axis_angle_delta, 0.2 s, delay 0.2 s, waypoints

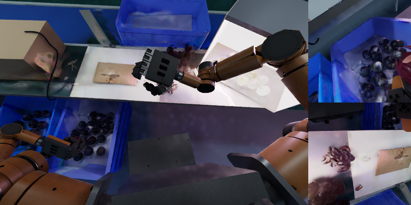R 533 74 207, 22 35 -91, -80 -47 -37, 35, tips -97 -78 145, -95 -112 145, -69 -128 147, -38 -90 42, -19 -109 35. L 325 570 -128, 60 -12 -79, -13 -99 5, 44, tips -95 72 151, -110 132 146, -78 141 146, -36 90 43, -19 109 34. Base. Head 20 45. Camera 186 69 742, 37 -6 -93, -14 -99 1

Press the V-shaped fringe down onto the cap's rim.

right position: 0.0 0.0 0.0; rotation: 0.06 0.99 -0.14 0.1; gripper: 3.5; thumb: 0.0 0.0 0.0; index: -0.1 -0.1 0.0; middle: -0.1 -0.1 0.0; ring: 0.0 0.0 0.0; little: 0.0 0.0 -0.1
left position: 0.0 0.0 -2.0; rotation: -0.46 -0.86 -0.22 0.2; gripper: 4.2; thumb: 0.0 0.0 0.0; index: 0.0 0.0 0.0; middle: 0.0 0.0 0.0; ring: 0.0 0.0 0.0; little: 0.0 0.0 0.0
base: 0.0 0.0 0.0
head: -0.1 -0.3
